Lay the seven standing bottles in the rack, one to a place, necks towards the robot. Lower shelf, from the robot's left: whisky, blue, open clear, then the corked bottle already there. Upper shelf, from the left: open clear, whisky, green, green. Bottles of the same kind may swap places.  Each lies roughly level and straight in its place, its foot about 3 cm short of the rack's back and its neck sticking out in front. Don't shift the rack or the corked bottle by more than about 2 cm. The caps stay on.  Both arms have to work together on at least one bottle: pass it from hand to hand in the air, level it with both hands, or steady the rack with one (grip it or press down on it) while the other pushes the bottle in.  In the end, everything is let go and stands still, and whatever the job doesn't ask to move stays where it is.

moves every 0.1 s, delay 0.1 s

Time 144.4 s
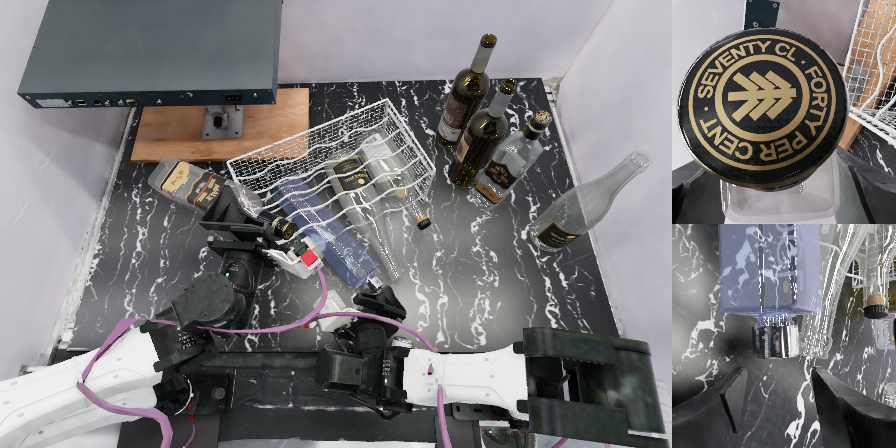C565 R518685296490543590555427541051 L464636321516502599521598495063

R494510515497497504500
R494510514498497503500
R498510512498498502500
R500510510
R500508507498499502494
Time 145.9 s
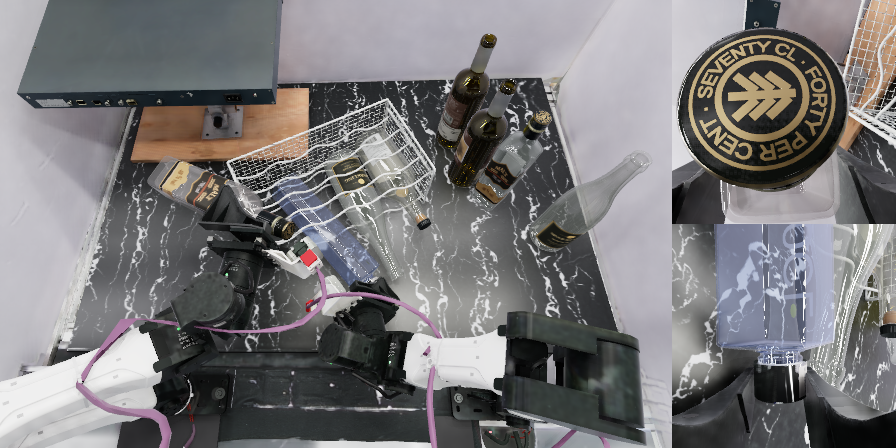C565 R517689303487545588556430544035 L464636321516501599521598495063

hold
R500498500501500501466
R500499500501500501466
R500499500501500500468
R500498500501500500468
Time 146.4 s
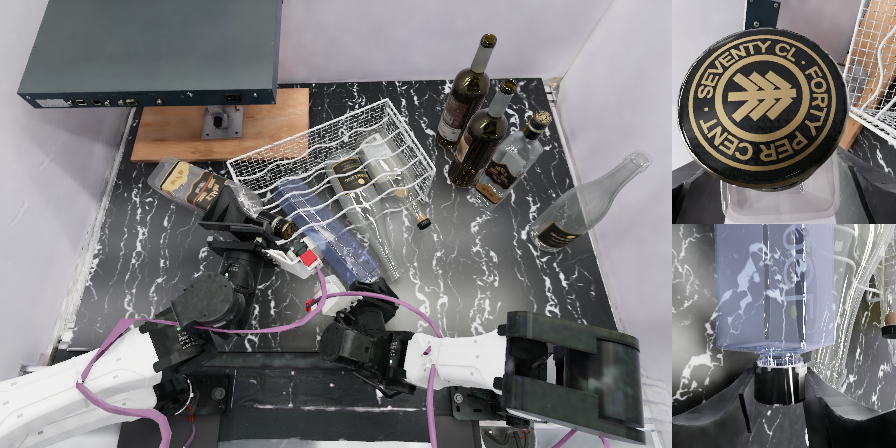C565 R517689303487545588556430544034 L464636321516501599521598495063

R500498500500501500468
R501499499500503500490
R503499498500505500490
R501498496500508500490
R499498495500510499490
R498498495500512498490
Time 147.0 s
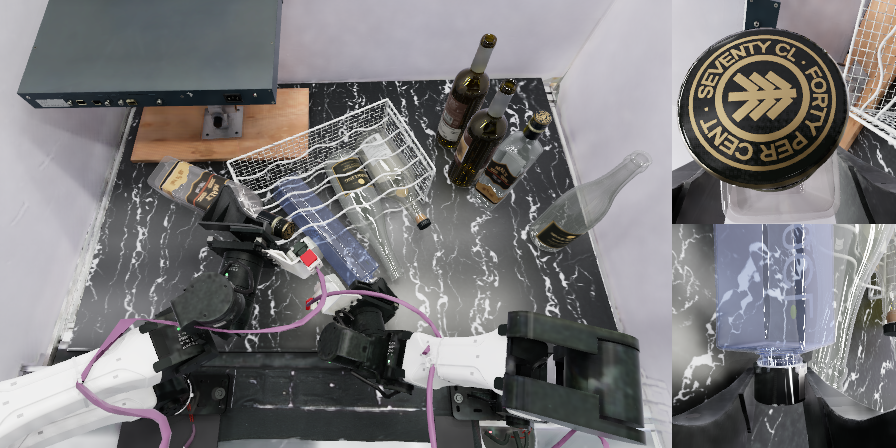C565 R517689303488546588558431544034 L464636321516501599521598495063

R498498494501513498490
R499498493501513498490
R500498492501513497490
R500498492499512496490
R501497491498512495490
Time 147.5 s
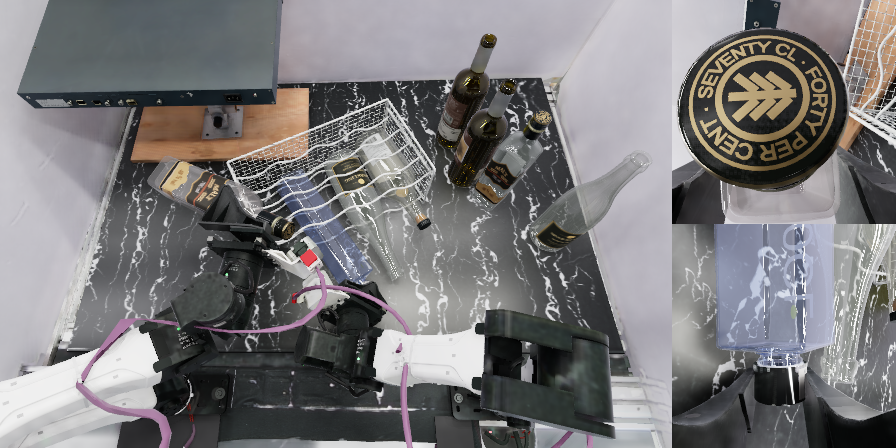C565 R512689301498548588563433538034 L464636321516501599521598495063

R504498493499509495490
R504497493498508495490
R504496493497507494490
R501495494497506494490
R500495495498505495490
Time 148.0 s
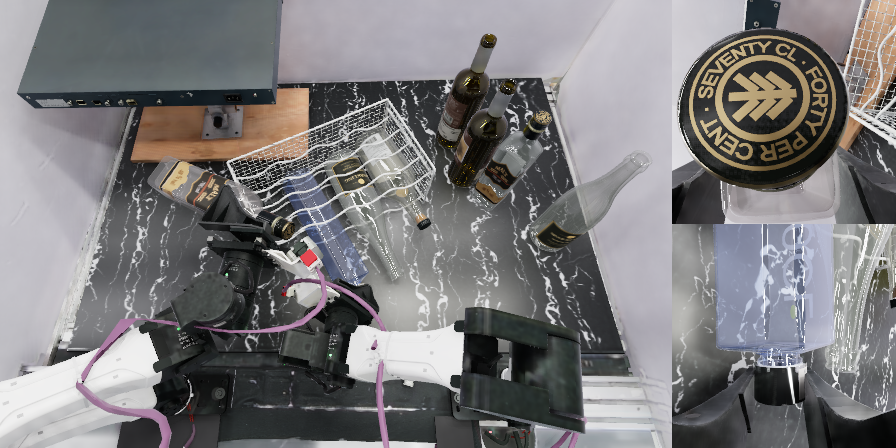C565 R510688299507551586566433534034 L464636321516501599521598495063

R501497496499503496490
R502498497500502496490
R503498497501501496490
R502498497501501497490
R502498498501501497490
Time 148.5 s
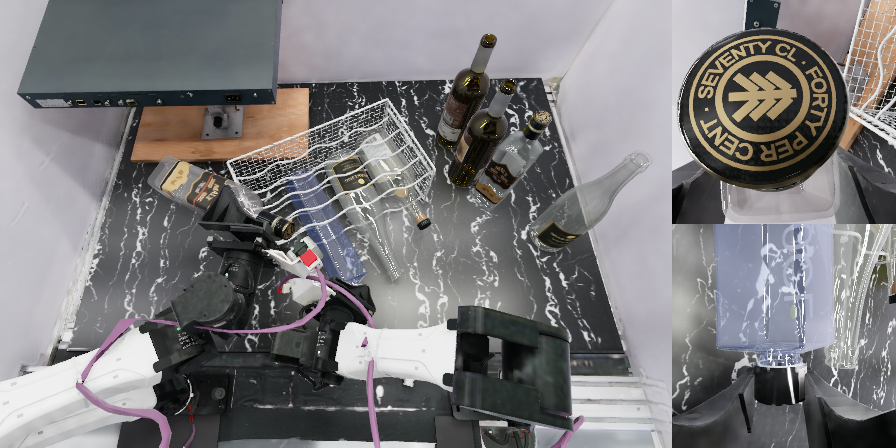C565 R509687299510552585566433534034 L464636321516501599521598495063

R502498498501501497490
R503498498501501497490
R503498498
R503499499
R502499500
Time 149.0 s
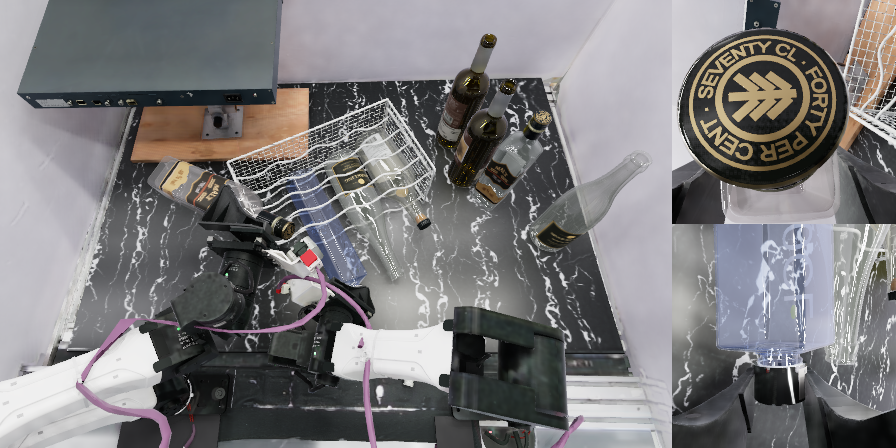C565 R509687298512553584566432533034 L464636321516501599521598495063

R502499501
R502499502
R501499502
R501499502
R501499501
R501499501
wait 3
R500500501
hold
R500501501
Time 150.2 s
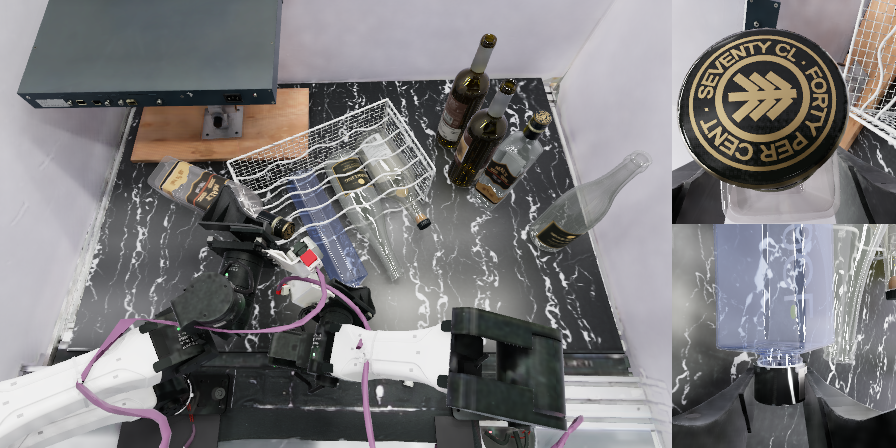C565 R509687298512552585565431533034 L464636321516501599521598495063

hold
R500501500500500500520
R500501500500500500520
R500501500500500501519
R499502499
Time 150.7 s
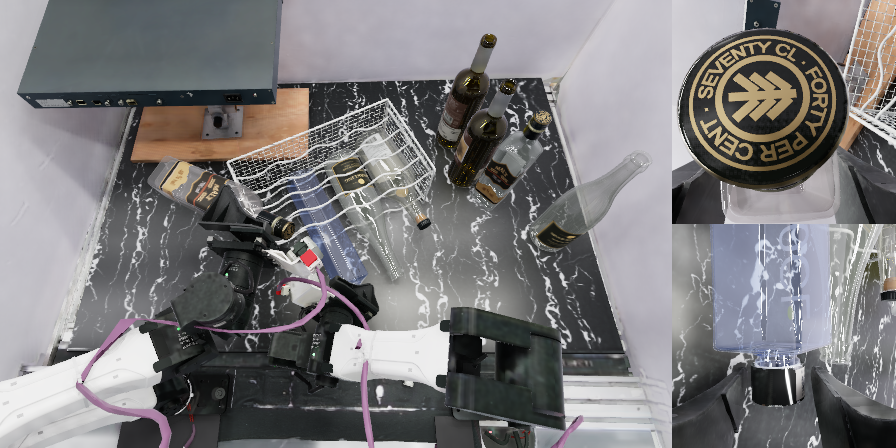C565 R509686299513550585564430532051 L464636321516501599521598495063

R499503499
R499504499
R500503499
R500503498
R500503498
R499502498
R499502499
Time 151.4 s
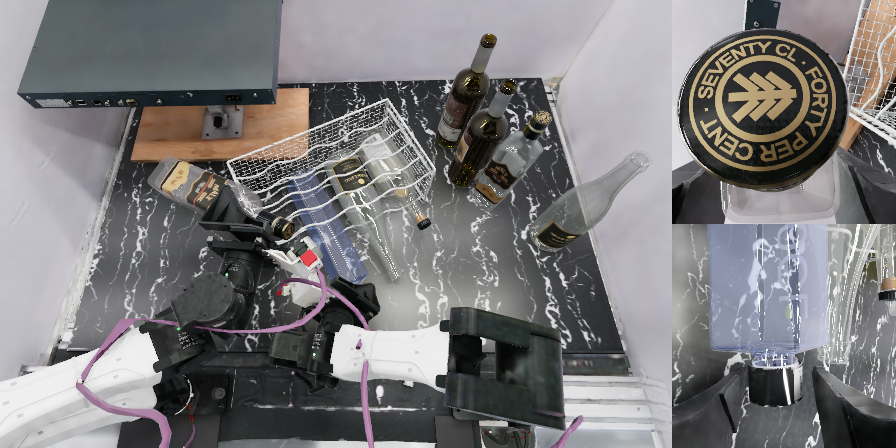C565 R510686299513550586564430532052 L464636321516501599521598495063

R498502499
R498502499
hold
hold
hold
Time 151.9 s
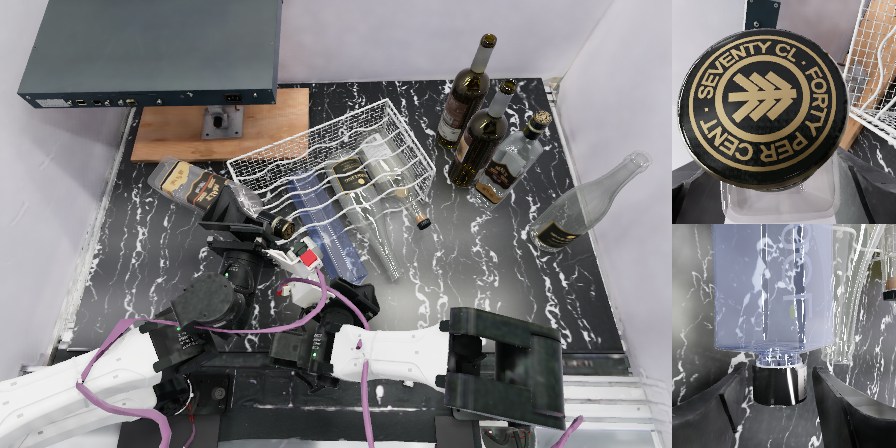C565 R510687298512551585564431532052 L464636321516501599521598495063

hold
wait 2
R502497496500501499500
R504495491
R504489481499502499500
R502483471499503500500
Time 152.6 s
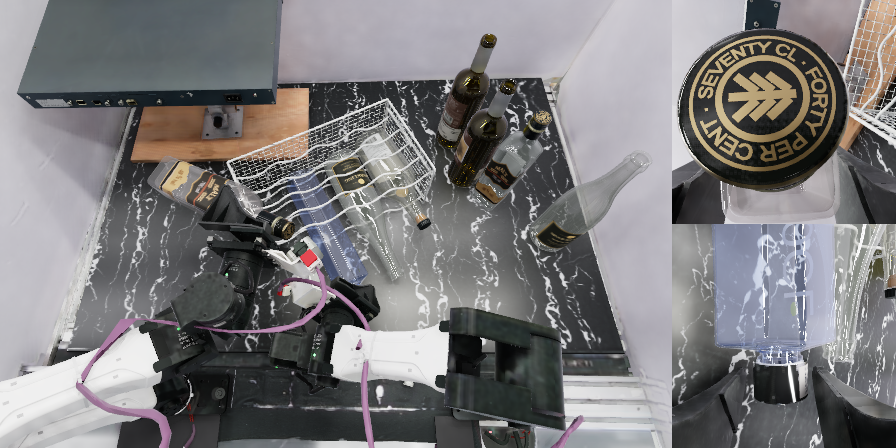C565 R510687297513552585564430532052 L464636321516501599521598495063

R498476463499502502525
R499472459499502502525
R504477469499503501518
R522480482498504502500
R537482495497504504500
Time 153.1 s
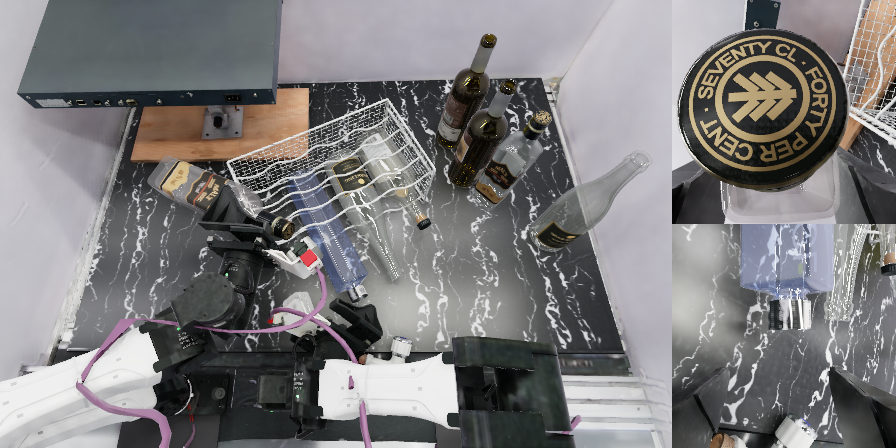C565 R507681285510553584565433535076 L464636321516501599521598495063

R542483500497504505500
R543480507497503507500
R539481513497504508500
R539486515497503506500
R537484517497503506500
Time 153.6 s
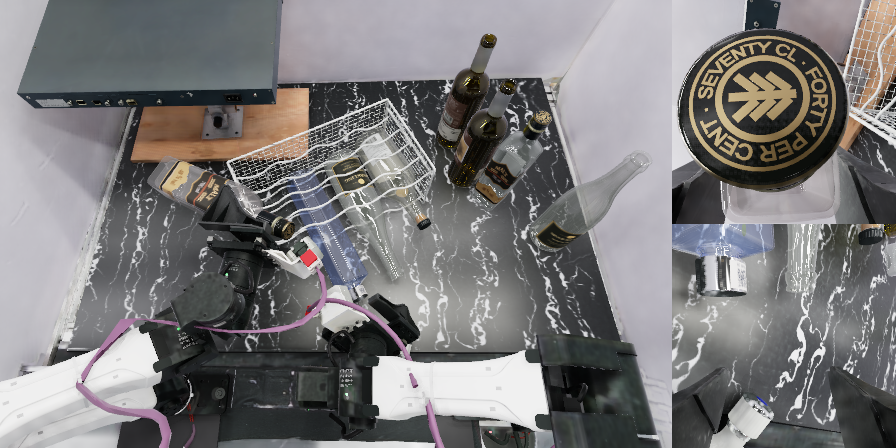C565 R525675286510557581572439533076 L464636321516501599521598495063

R534482518497502507500
R535481520497502507500
R525486514497501504500
R524486514498500504500 L502501498499500502490
R525486514497500504500 L503502496499500504490
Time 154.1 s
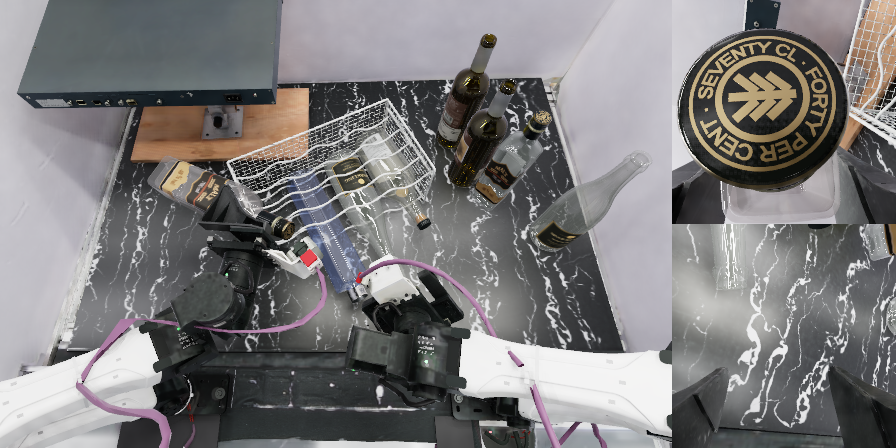C565 R537669291509560580579447531076 L464636321516501599521598495063

R534484518497501506500 L504503494498500506490
R525485514498501506500 L503503496498500506490
R522484513499499507500 L506503492497500509490
R522486514498499506500 L511502488497501510490
R529484517498500508500 L516501484497503512490
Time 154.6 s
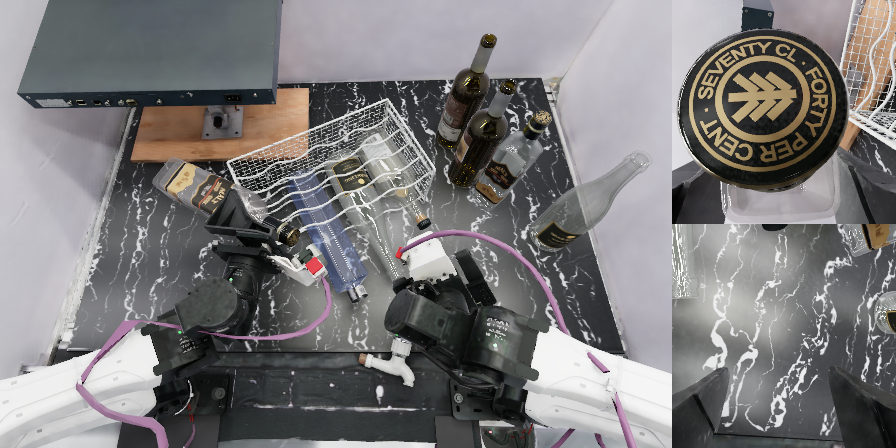C565 R549663297507562578584455529076 L466637319519503598517598493063

R532477518501501511500 L523500479497506514490
R528476517502499511500 L526499476497506515490
R524479516502498510500 L526500475497505516490
R521480515502497509500 L528504474497506518490
R518478515504496510500 L527507474497505519490
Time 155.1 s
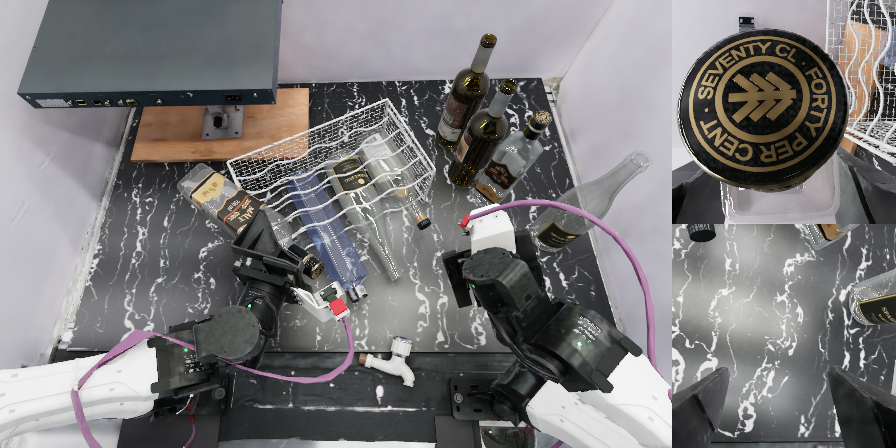C565 R567656302508562578592466518076 L479637307534509594503599489063

R514475515506495511500 L524509474498505519490
R513471516508495511500 L523511473498505518490
R512467517510495511500 L522512472499505517490
R511464517511495510500 L519513473499503517490
R511463517512495509500 L518516473499503517490
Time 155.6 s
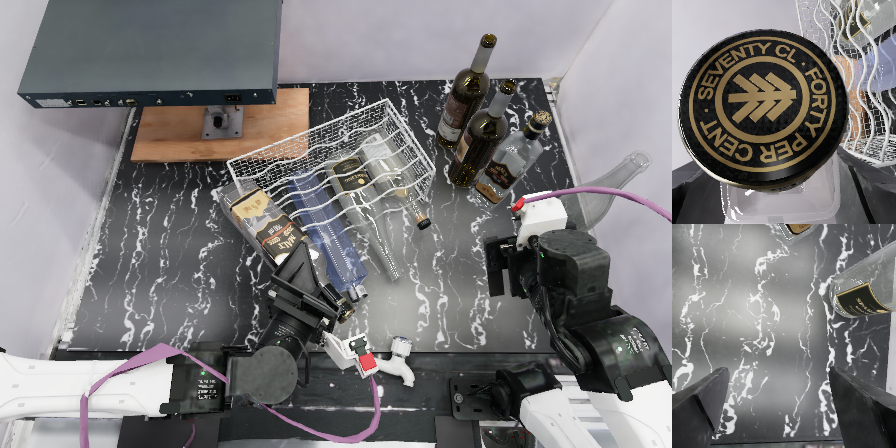C565 R578652304507562578597477511076 L492641294548518586483598488063

R512462517513495508500 L517518473499503516490
R513462517514495508500 L515520473499504516490
R507467516513494506500 L506515483501500513490
R508467516513493505500 L503519484500500513490
R511466517513494505500 L502524483499500513490
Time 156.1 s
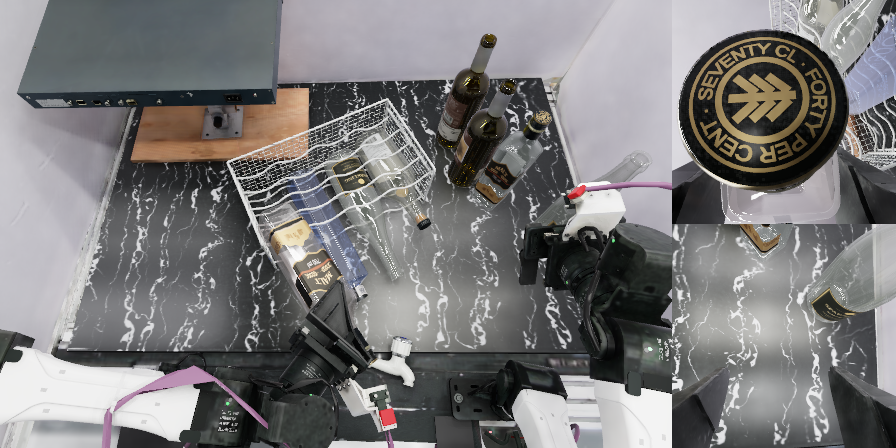C565 R586647306505558582599485505076 L501648282556529578468594488063

R520463517514496505500 L505530479498502514490
R528460518516498505500 L502538479497503515490
R530460518517496505500 L496542483496502514490
R532459518517496504500 L489544488496500514490
R520464516515494501500 L486533495499497511490
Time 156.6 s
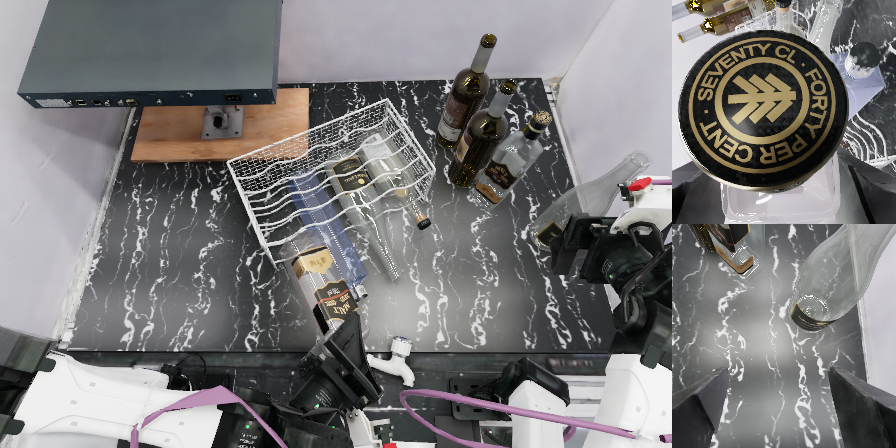C565 R599642307507552585600494495076 L505659274559540570457589484063

R518467517514494500500 L480538500500497512490
R520470518513495500500 L475544505500496513490
R529471518512498501500 L470552507499496514490
R524473516511498499500 L473542508501495512490
R515477514509497498500 L476537509502495511490
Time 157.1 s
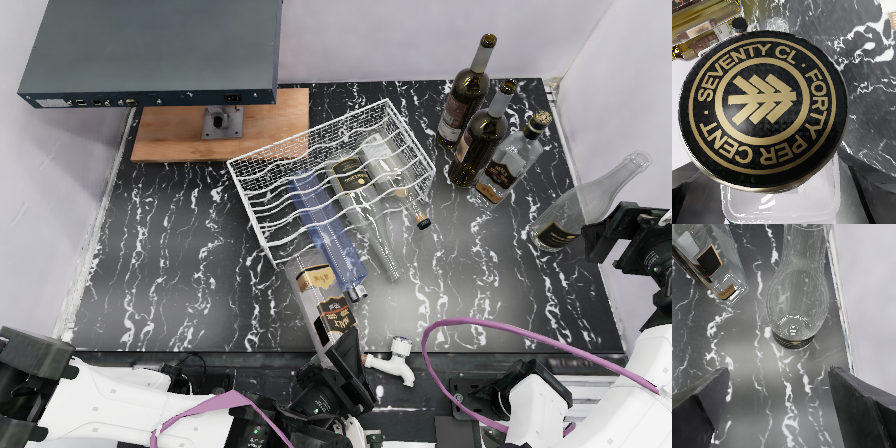C565 R610638310507546588600502491076 L502672270558552563448583479063

R507478513508496497500 L478529512503494509490
R507480512507497497500 L477529514504494508490
R509482511506498497500 L475529516504494509490
R507483510506498497500 L476522517505493508490
R506481508506498496500 L478518517506493508490
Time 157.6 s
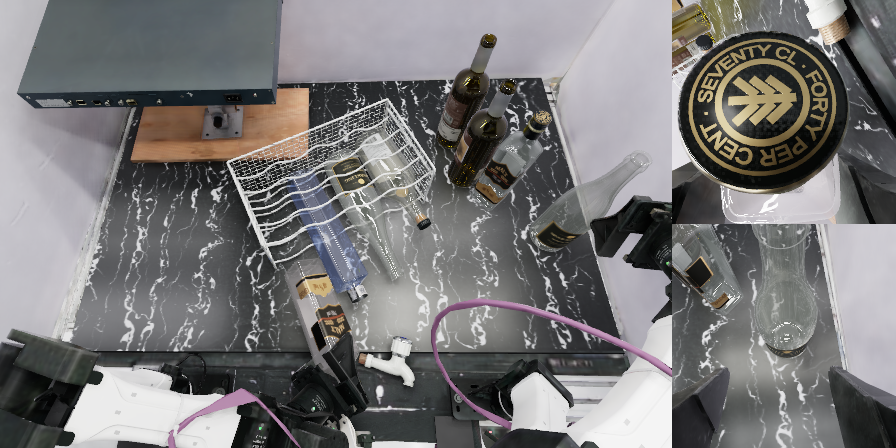C565 R612638312506545589600503492076 L500682269556558559443579476063

R504480508506498496500 L480515517507493507490
R504480507506498496500 L479516518507493508490
R504481507506498496500 L477515519508493509490
R503482507506498497500 L480512516507494508490
R503484506506498497500 L483509512506495507490
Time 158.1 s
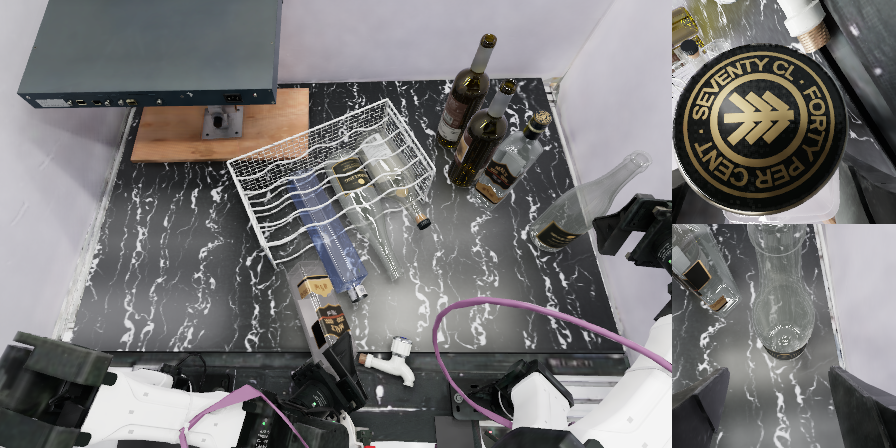C565 R613636313506543590600502492076 L500686270555560558442577474063

R501489504504499498500 L484508511506495506490
R500495502 L484507512506495506490
L485507511505495506490
L484506512506495506490
L484506512506495506490
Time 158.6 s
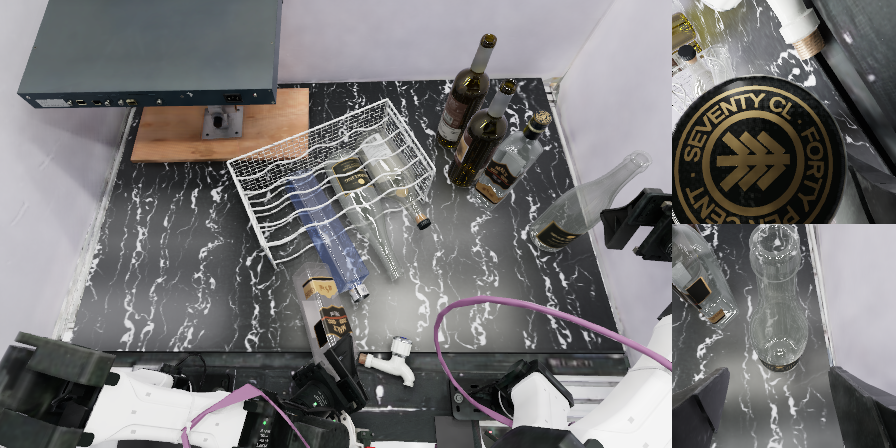C565 R614633314507540592600500493076 L500686269556562556442577473062

L484505513507494506490
L483505514507494506490
L483504514507494505490
L483504514507494505490
L484504513507494505490
L485503512507494505490
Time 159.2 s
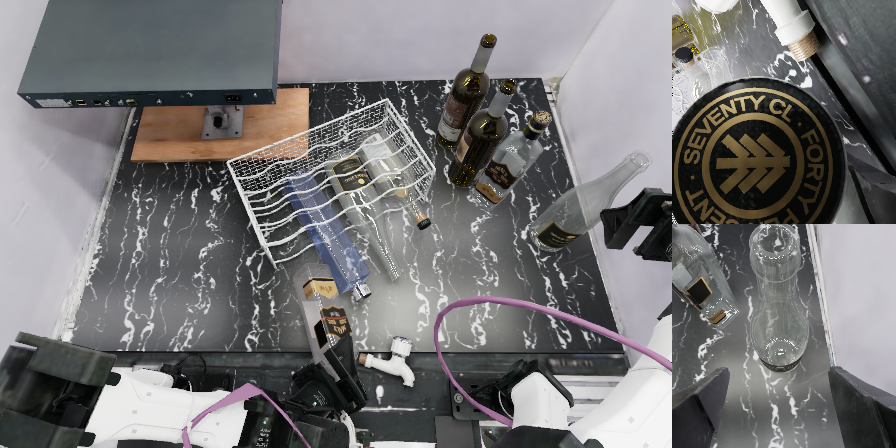C565 R614633314507540592600500493076 L500687269555562556441576473062

L487501510506495504490
L489499508505496502490
L491497507504496501490
L495496505503497500490
L498495503
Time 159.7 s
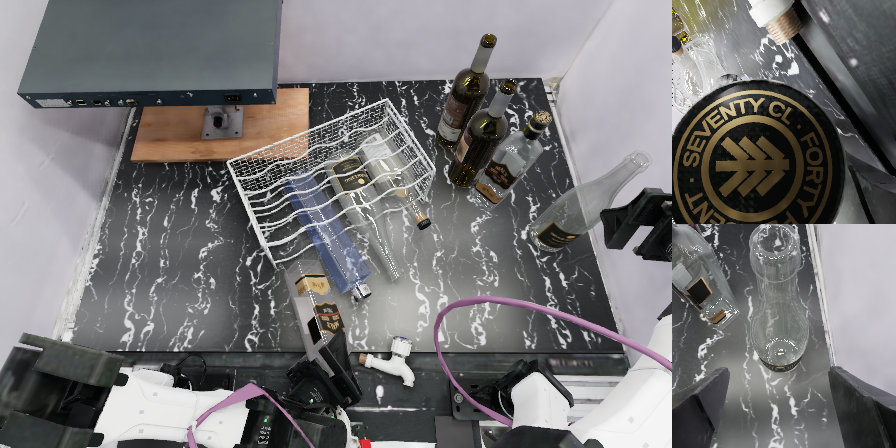C565 R614633314507540592600500493076 L497689272550562560439575474062

L500496501
L502497500
L502497499
L502497499
L502498499
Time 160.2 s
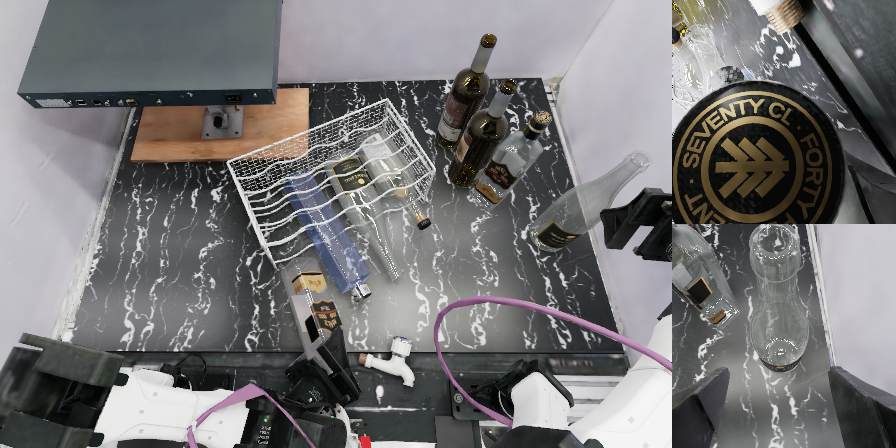C565 R614633314507540592600500493076 L496688273549561562439575475062

L502498499
L502498499
L502498499
L502498499
L502498499
L502498499
L502498499
L502499499
L502499499
L502499499
L502498500
L502497501499499499490
L502496503499498498490
L503495504499497497490
L503493505498496496490
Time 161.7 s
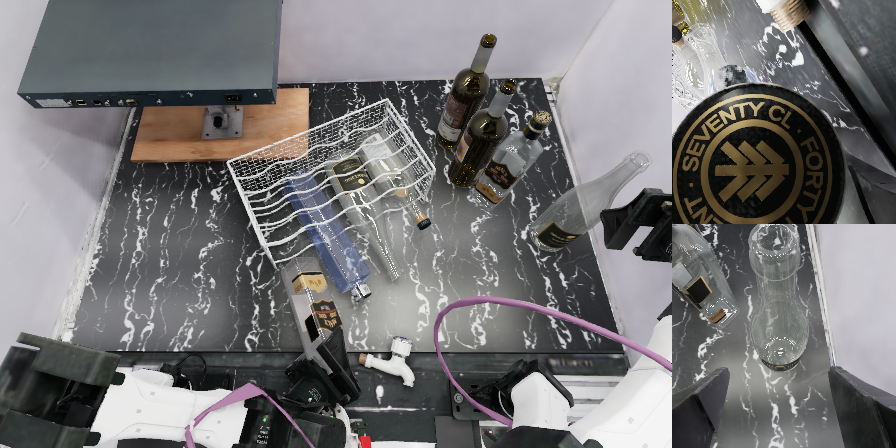C565 R614633314507540591600500493076 L496688273550560562440576474062

L504491506498495494490
L505489506498495494490
L506488506498495493490
L508488506498496493490
L508487506498496493490
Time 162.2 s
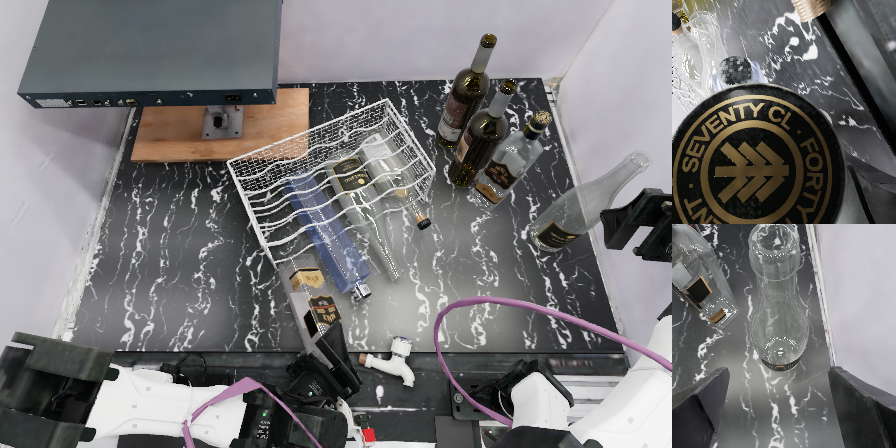C565 R614633314507540591600500493076 L496686275549560564444578470062

L508488507499497494490
L508489508499498494490
L505492510500499496490
L503494513501500497490
L502496515501502497490
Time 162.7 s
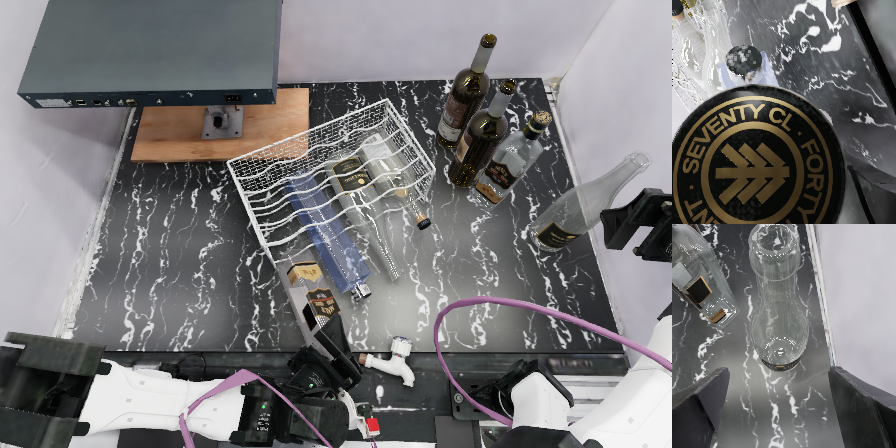C565 R614633314507540591600500493076 L496683279548558566449580468062

L500499515501503498490
L498503515501504499490
L497507513501505501490
L498509515501506501490
L498510518501507500490
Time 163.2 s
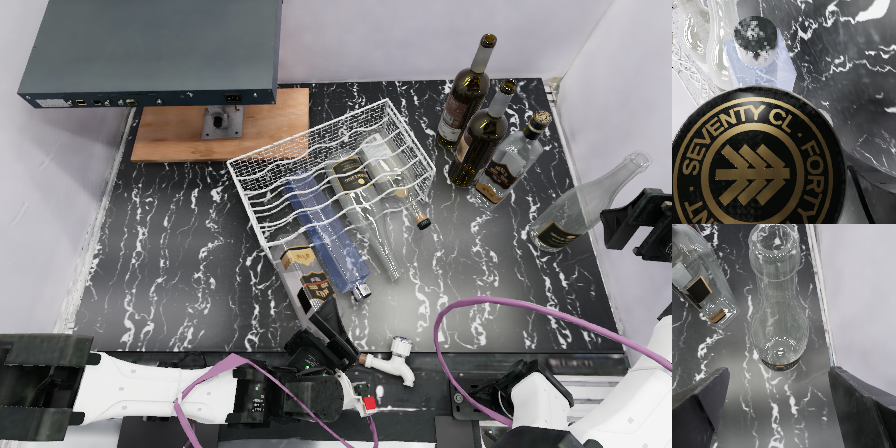C565 R614633314507540591600500493076 L493682287546555570449581470062

L498510522502508499490
L498510524502508499490
L500508523502509498490
L502506523503509497490
L502506523503509497490
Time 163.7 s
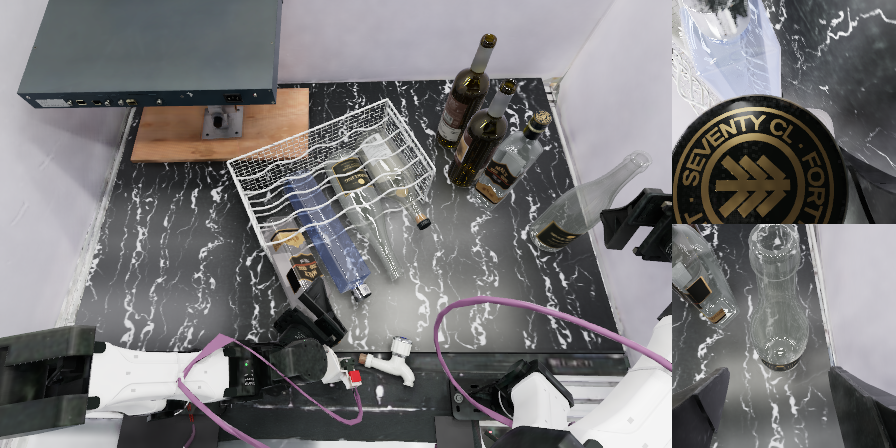C565 R614633314507540591600500493076 L487686298543554573446580473062

L503507523503510497490
L503507524503510497490
L503507524502510497490
L503504523502510495490
L503502523502509495490
